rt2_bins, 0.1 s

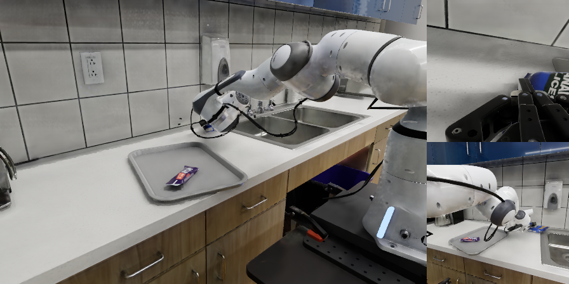R 901 -197 38, 85 -14 -51, -1 -97 25, 0. Camera -122 649 397, 71 -63 -32, -67 -75 0

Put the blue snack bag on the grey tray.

0 126 125 128 128 128 127 255
